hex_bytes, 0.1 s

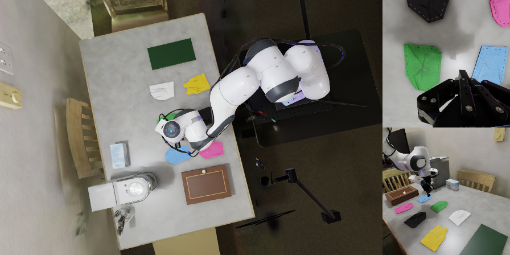R -79 1340 83, -1 100 -2, 24 -2 -97, 1. Camera 1414, 0 99 10, 100 0 0

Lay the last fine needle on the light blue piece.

7D490D85D8167F2810FFC
